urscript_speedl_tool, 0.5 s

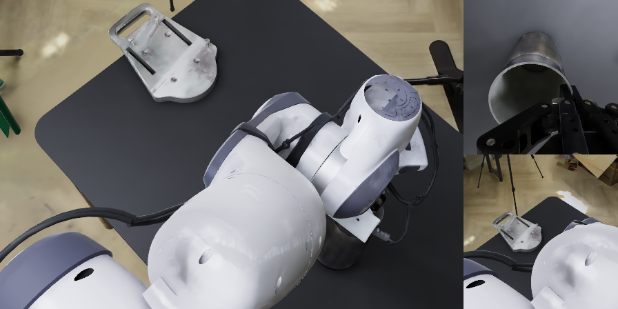R 185 946 318, -1 100 -3, -77 1 63, 4. Camera 1169, 0 92 39, 100 0 0

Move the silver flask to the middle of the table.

speedl(in_tool([0.000, 0.000, 0.001, 0.00, 0.01, 0.00]), a=5)
rq_move(255)
